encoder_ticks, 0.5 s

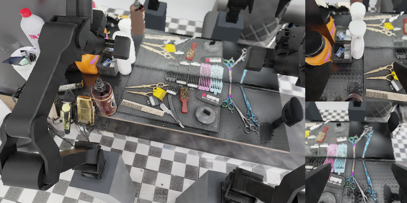R joints -9 71 74 -47 -7 -7, 346 -266 275, 72 0 -69, 0 -100 0, 86. L joints 4 67 72 -50 4 3, 324 237 269, 70 -3 -71, -3 -100 1, 86. Camera -119 13 709, 52 8 -85, 18 -98 1
1945,2854,2891,1511,1972,1974,86,2089,2809,2863,1476,2095,2083,86

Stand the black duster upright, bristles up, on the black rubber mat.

1603,3017,2997,1269,1802,1505,86,2455,2720,2839,1173,2242,2436,86
